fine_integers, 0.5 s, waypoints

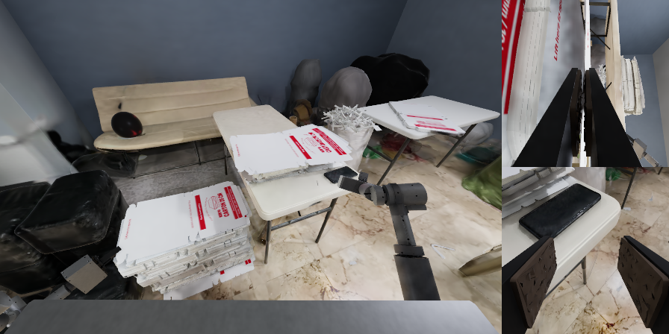R 591 -440 100, 72 -37 -58, -46 -89 0, 44. L 442 617 -183, 85 -52 -8, 5 -8 100, 2. Base. Camera 80 0 614, 77 0 -63, 0 -100 0
59088,-44011,10029,25443,-6139,13008,4390,44238,61735,-18325,15150,8079,8036,155,0,0,0

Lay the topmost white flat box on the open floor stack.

59056,-43981,10711,25450,-6154,12995,4365,44201,61574,-18723,15147,8096,8025,0,0,0,0
